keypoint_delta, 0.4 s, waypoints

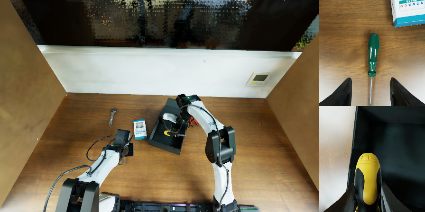R 85 769 418, -41 89 -21, 18 31 93, 29. L -177 834 346, -3 90 43, 100 0 5, 43. Camera 901, 1 78 62, 100 -2 0

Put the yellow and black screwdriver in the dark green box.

R487500500499501516485484461 L500500500495500500504500500
